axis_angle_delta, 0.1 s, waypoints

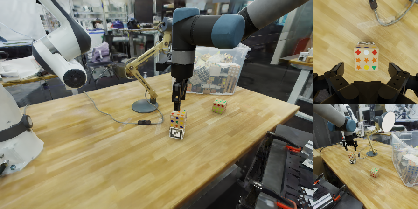R 588 27 152, 0 1 -100, 25 -97 -1, 85. Camera 368 486 431, 51 -71 -49, -82 -57 -2

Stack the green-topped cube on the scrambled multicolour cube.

position: 0.1 0.0 0.2; rotation: 0.06 -0.33 -0.94 0.6; gripper: 8.5
